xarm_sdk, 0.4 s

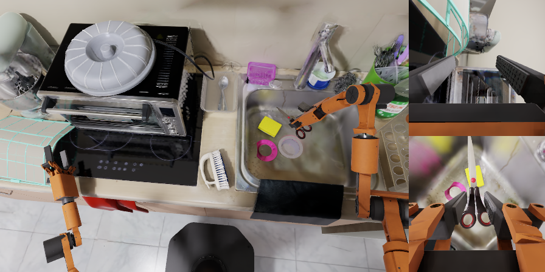R 630 -304 205, 25 14 -96, 70 -71 8, 32. L 425 581 264, 87 48 10, -15 6 99, 71. Camera 176 -14 1037, 40 7 -91, 9 -100 -4
right.set_servo_cartesian([629.9, -304.3, 205.1, 175.4, -16.0, 46.2])
right.set_gripper_position(372)
left.set_servo_cartesian([425.5, 581.4, 263.6, 84.0, 6.9, 117.9])
left.set_gripper_position(829)

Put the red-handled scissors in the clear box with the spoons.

right.set_servo_cartesian([649.4, -205.5, 247.7, 175.7, -22.3, 35.5])
right.set_gripper_position(129)
left.set_servo_cartesian([425.5, 581.4, 263.6, 84.1, 6.9, 118.0])
left.set_gripper_position(850)
